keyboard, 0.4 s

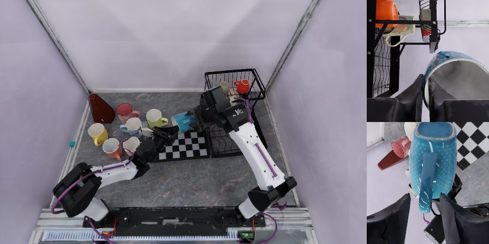R 30 656 424, -35 77 53, 39 63 -67, 42. L -25 756 444, 48 2 88, 1 -100 2, 7. Camera 981, 0 85 53, 100 0 0

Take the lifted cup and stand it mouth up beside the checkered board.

R> d6 r7 s10 k1 l1 L> d1 f1 w1 x7
